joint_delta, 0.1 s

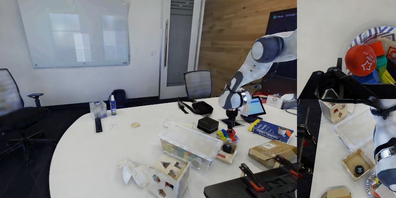R joints -9 54 -11 -99 -5 152 -49, 591 -245 80, -7 -19 -98, -60 79 -11, 77. Camera -151 621 662, 89 -29 -35, -30 -95 1

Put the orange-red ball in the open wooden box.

R490506510509498502479499
